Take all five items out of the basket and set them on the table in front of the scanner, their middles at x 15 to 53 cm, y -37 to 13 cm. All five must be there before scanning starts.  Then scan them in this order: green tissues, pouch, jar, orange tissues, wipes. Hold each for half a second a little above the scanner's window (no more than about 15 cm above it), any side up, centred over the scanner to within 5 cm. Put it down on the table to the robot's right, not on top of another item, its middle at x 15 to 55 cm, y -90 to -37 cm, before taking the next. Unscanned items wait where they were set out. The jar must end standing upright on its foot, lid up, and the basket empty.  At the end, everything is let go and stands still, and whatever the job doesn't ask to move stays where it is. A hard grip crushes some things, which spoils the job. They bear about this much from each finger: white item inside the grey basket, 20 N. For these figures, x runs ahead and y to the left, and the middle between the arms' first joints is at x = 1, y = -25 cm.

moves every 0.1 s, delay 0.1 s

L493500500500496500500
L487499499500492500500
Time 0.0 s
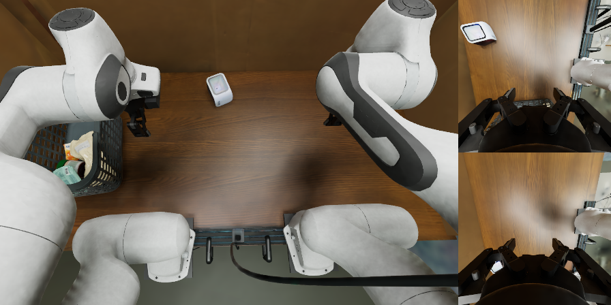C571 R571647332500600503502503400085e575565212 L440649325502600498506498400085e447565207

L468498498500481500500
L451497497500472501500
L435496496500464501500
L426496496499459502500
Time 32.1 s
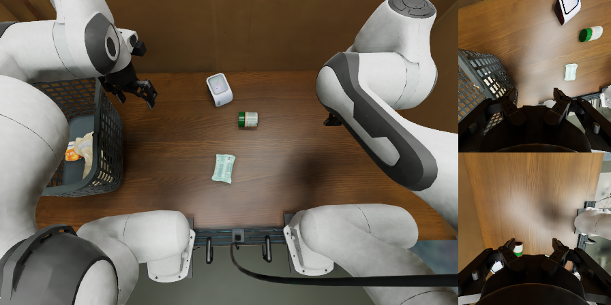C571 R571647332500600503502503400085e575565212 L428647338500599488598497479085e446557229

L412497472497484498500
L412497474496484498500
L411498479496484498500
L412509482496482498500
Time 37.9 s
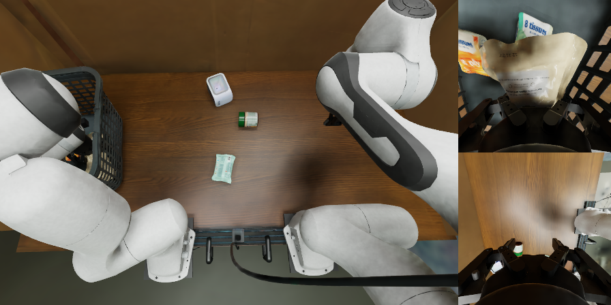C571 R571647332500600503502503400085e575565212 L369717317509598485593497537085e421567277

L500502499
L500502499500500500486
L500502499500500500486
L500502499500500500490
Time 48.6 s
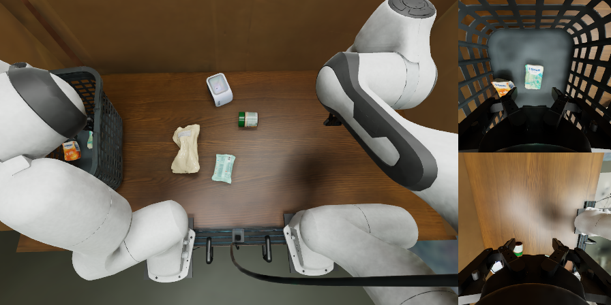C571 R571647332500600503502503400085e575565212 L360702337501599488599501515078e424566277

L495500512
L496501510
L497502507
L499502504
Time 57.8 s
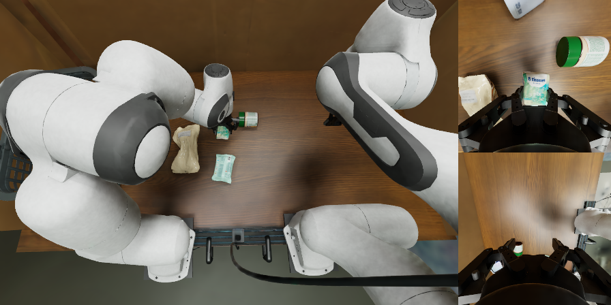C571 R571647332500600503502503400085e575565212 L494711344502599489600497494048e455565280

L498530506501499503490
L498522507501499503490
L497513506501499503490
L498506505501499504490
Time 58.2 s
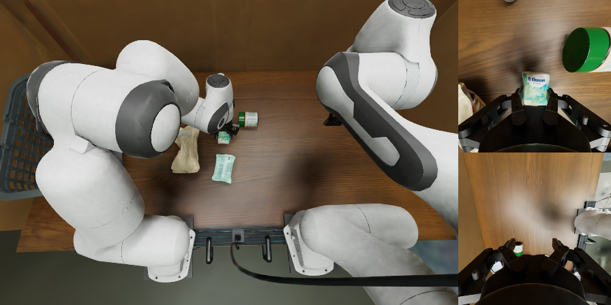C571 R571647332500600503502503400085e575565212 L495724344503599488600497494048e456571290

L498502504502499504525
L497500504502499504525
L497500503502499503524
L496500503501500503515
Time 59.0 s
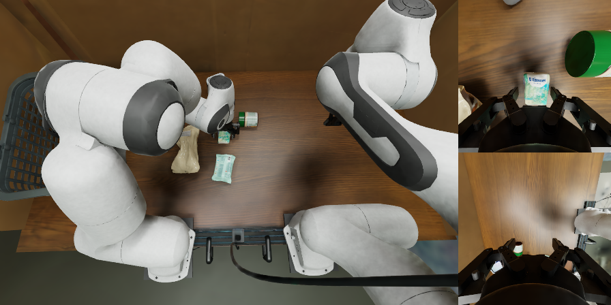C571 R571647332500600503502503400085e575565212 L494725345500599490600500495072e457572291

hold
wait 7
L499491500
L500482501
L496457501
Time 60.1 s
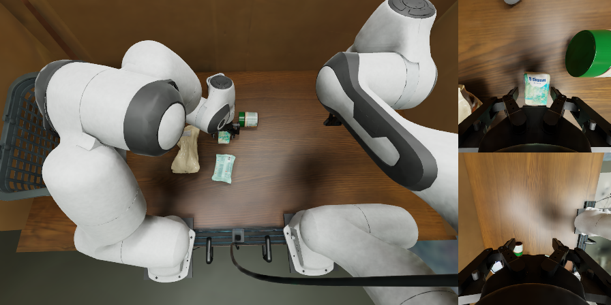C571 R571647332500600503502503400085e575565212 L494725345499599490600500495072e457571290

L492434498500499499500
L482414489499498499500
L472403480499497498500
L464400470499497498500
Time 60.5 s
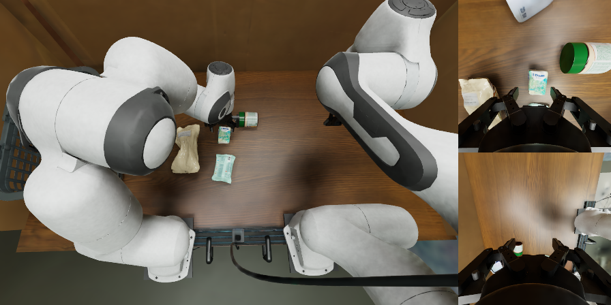C571 R571647332500600503502503400085e575565212 L492709347498599488600501497072e455566279

L460402463500497498500
L457406460500497498500
L457410460500497498500
L450417463500497497500
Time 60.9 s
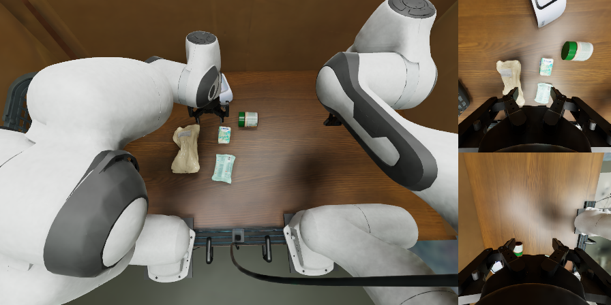C571 R571647332500600503502503400085e575565212 L481680341498599485600502502072e451557253

L445423466500497496500
L436435470500497496506
L429444474500497496506
L420459480500498496500
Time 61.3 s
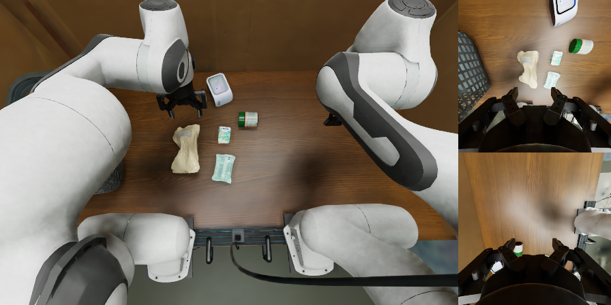C571 R571647332500600503502503400085e575565212 L463656334499599484600502507077e449557231

L414469486
L411482492499500497500
L410491497
L410498500498501498500
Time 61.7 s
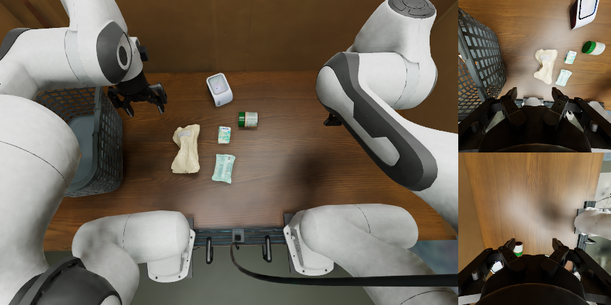C571 R571647332500600503502503400085e575565212 L436646330501599485599501511079e448559224

L410501503498501498500
L410503505497501498500
L409503508498501498500
L408504510498501498500
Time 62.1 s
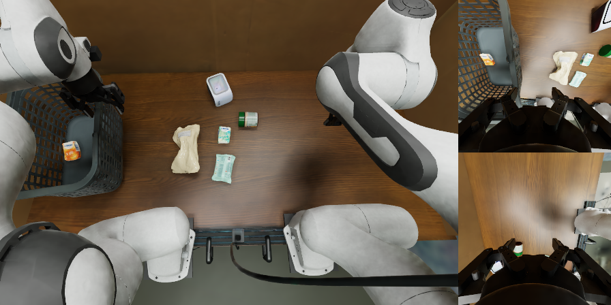C571 R571647332500600503502503400085e575565212 L411645329501599484599501514079e446558228

L406504512498501498500
L406513513
L406522514499501499500
L415542513499501499500
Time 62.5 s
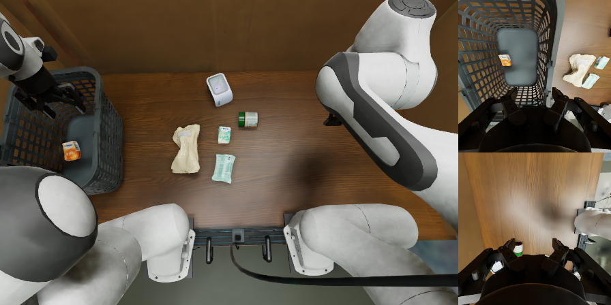C571 R571647332500600503502503400085e575565212 L379646329503598482599500517079e440556242

L423559512499501499500
L442578510
L457590509500501498500
L473594508
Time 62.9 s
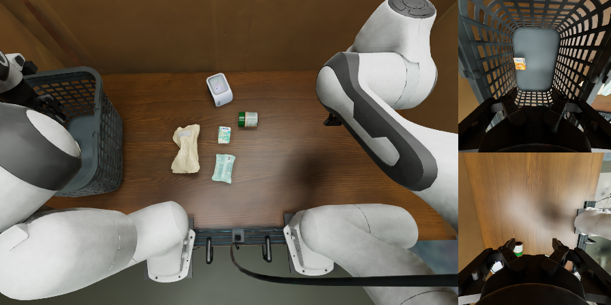C571 R571647332500600503502503400085e575565212 L356662329502598479598502519079e431559258

L481594507502500497500
L488582505502500497500
L491570503503500498500
L494550503504501498500
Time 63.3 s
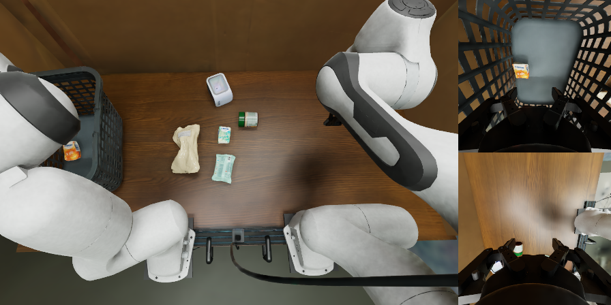C571 R571647332500600503502503400085e575565212 L350688329503597476598502520079e424565273

L496534504505501498500
L499519505505501498500
L500509506506501498500
L501504507506501499500
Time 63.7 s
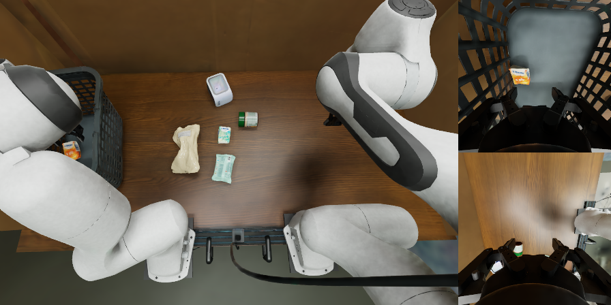C571 R571647332500600503502503400085e575565212 L348698328503597475598502520079e420569280

L501503507506501499500
L501503506505501498500
L502503505505501498500
L502503504504501498500
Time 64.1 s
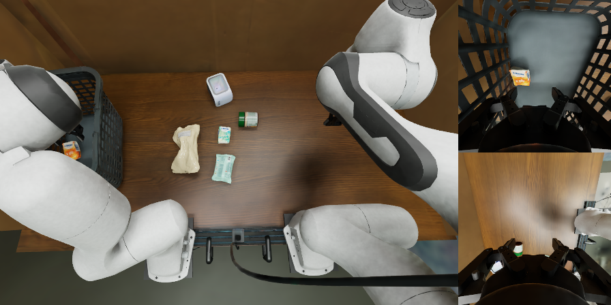C571 R571647332500600503502503400085e575565212 L348698329503597477598501520079e420569280

L502503502
L503502501
L503502500
L502501500
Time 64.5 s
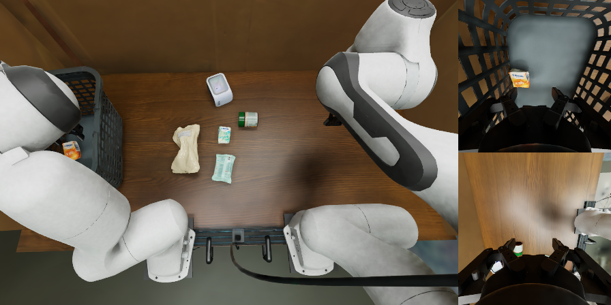C571 R571647332500600503502503400085e575565212 L348699330504598479598500519079e420569280

hold
hold
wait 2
L500507498500501502500
L500514496500501503500
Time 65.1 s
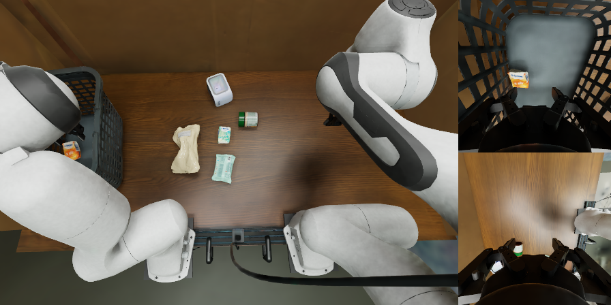C571 R571647332500600503502503400085e575565212 L349699330504598480598499519079e420569280

L500526493499503504500
L500535491498503505500
L499538490497503504500
L498537491497503504500
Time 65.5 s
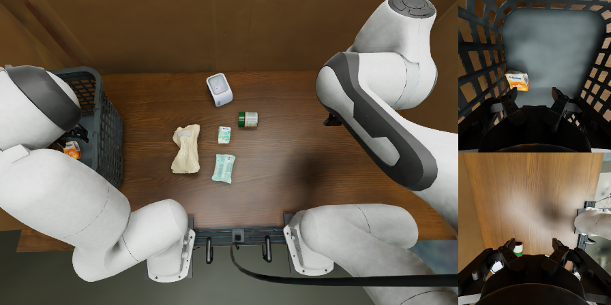C571 R571647332500600503502503400085e575565212 L349704329502598481598501518079e419569281

L497530493497502503500
L496523495497502502500
L496514497498502502500
L496507498
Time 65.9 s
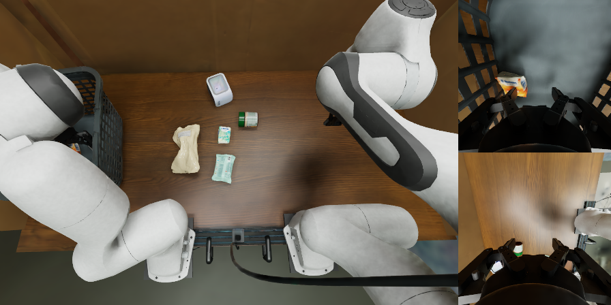C571 R571647332500600503502503400085e575565212 L349714326500598480598503517079e417573285

L505506500
L514506501
L525505503
L536505504
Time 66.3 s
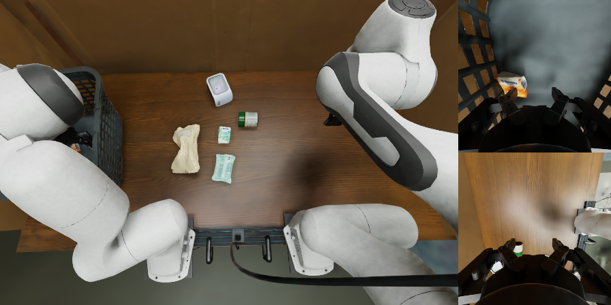C571 R571647332500600503502503400085e575565212 L350715327499598481599504517079e417573285

L539504504
L537502502
L525500499
L514499497
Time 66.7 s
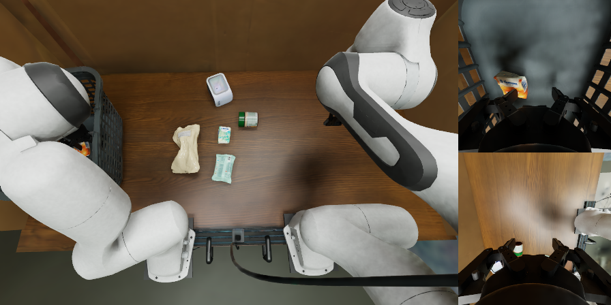C571 R571647332500600503502503400085e575565212 L359716329500598480599503515079e420572285

L507490495
L505481495498499502500
L496468497500499501500
L488456499501498500500
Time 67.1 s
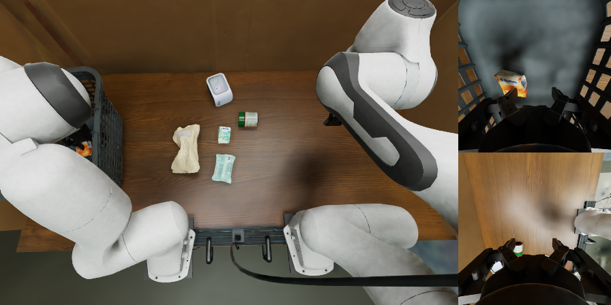C571 R571647332500600503502503400085e575565212 L360715330500598481599503515079e421570283

L475454500504498499500
L465455502506499498500
L467466501505499497500
L475476501503500497500
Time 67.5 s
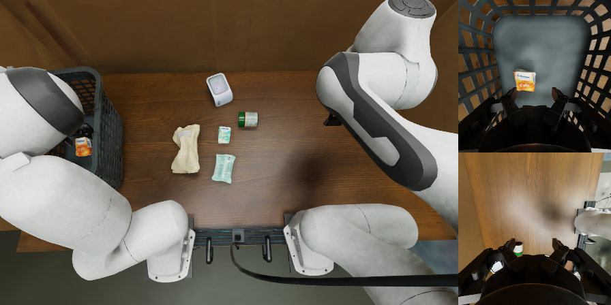C571 R571647332500600503502503400085e575565212 L354704331499599488599503517079e422567278

L487487501
L496493502
L501496502498500497500
L502497502498500497500
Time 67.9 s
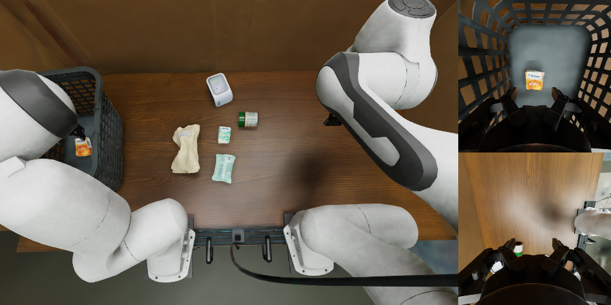C571 R571647332500600503502503400085e575565212 L348700331500600491599502517079e421566276

L502497501498500498500
L500497502
L500498502
hold
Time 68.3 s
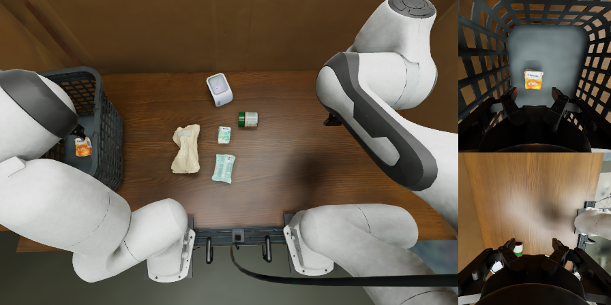C571 R571647332500600503502503400085e575565212 L349699331502600490599500517079e421566276

hold
L499502499
L498502498
L498502498
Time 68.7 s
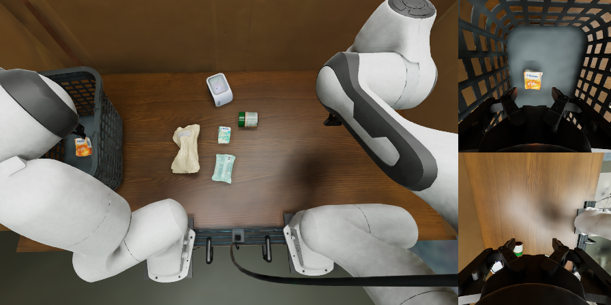C571 R571647332500600503502503400085e575565212 L349699332502599490599500517079e421566276

L499501499
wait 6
L499508501
L498516502500501500500
L498530502
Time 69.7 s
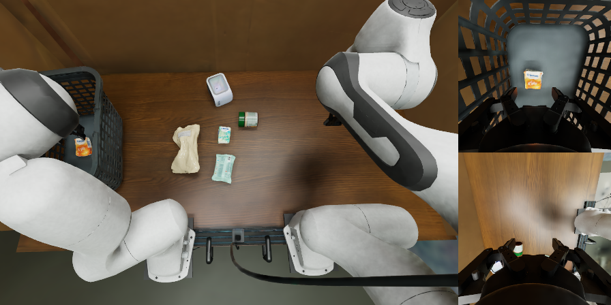C571 R571647332500600503502503400085e575565212 L349699331502599489599500517079e421567277

L497541502501503500500
L498548502501503500500
L499550501
L498540501
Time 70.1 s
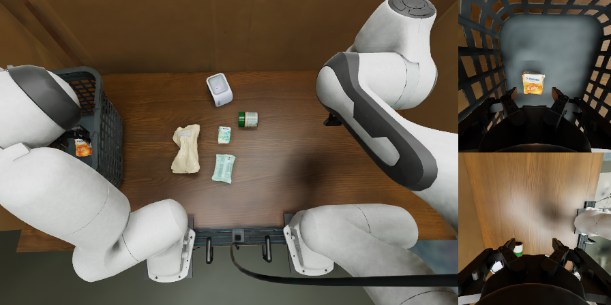C571 R571647332500600503502503400085e575565212 L349709330502599488599500516079e418571282

L497530501
L496516502
L496507503503501500500
L497502504503501500460
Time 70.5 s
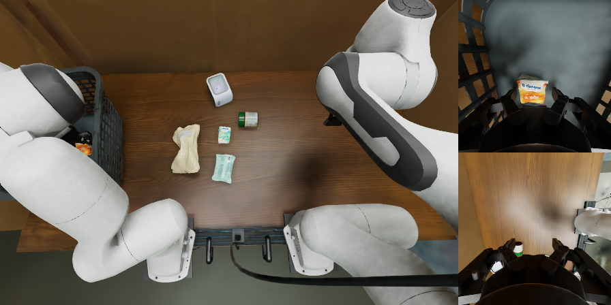C571 R571647332500600503502503400085e575565212 L349719330502599487599500516079e416575287

L498500504503501500460
L499501504503501500460
L499501504503501500466
L500501502502501500475
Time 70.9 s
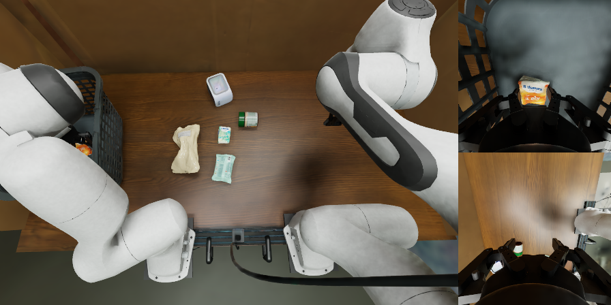C571 R571647332500600503502503400085e575565212 L349719330502599488599500515053e415575287

L499502500501501500483
L500502499501501500483
L500502499500500500483
L500502499
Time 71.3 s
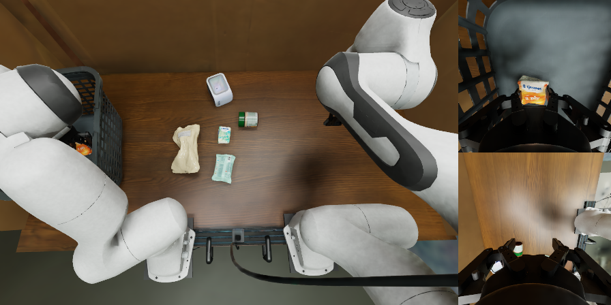C571 R571647332500600503502503400085e575565212 L349718331502599489599499515049e415575286

L500502499
L500502499
L500502499
L500502499
L500502499
L500502499
L500502499
L500502499
L500502499
L500502499
L500502499
L501493500
L502484501
L504467504
L506450506
L510427508
L512410509498501500490
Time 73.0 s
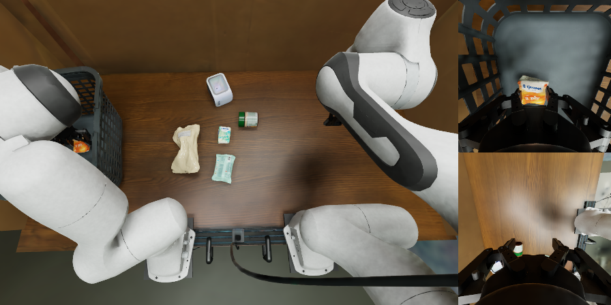C571 R571647332500600503502503400085e575565212 L348713333502600491599499514049e417573284

L514398510
L515393510
L516393509497500501490
L516396508496500501490
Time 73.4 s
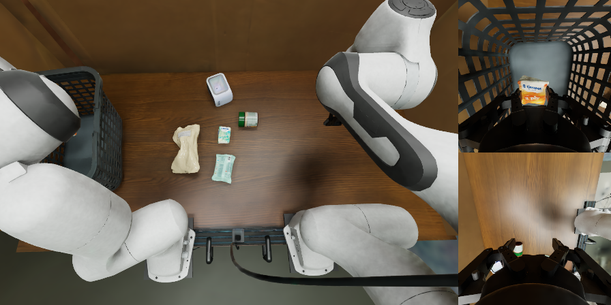C571 R571647332500600503502503400085e575565212 L350689339502600493599499512049e423565274

L527402507496500501490
L537408506495500501490
L559425503495500501490
L575440500495500501490
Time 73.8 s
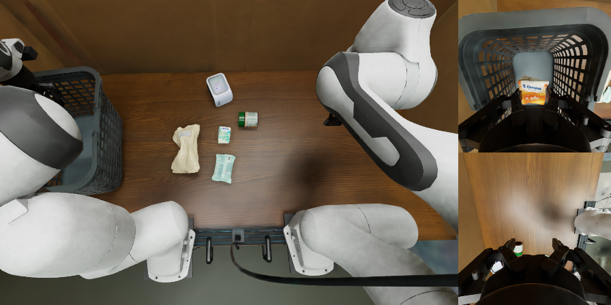C571 R571647332500600503502503400085e575565212 L357657346502600494600498509049e431559262

L589462495495500501490
L596479489496500502490
L600492483496499502490
L600498478496499503490
